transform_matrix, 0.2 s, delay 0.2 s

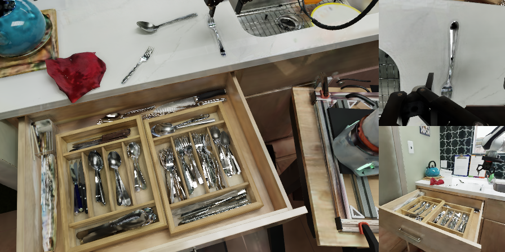R 470 -323 122, 14 6 -99, 91 38 15, 88. Camera 546 377 708, 2 -46 -89, -100 -5 0
matrix: -0.385 0.912 0.139 0.470 0.923 0.381 0.055 -0.323 -0.003 0.150 -0.989 0.122; gripper: 0.088

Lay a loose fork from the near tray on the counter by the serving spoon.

matrix: -0.382 0.915 0.129 0.469 0.924 0.378 0.053 -0.323 -0.001 0.140 -0.990 0.124
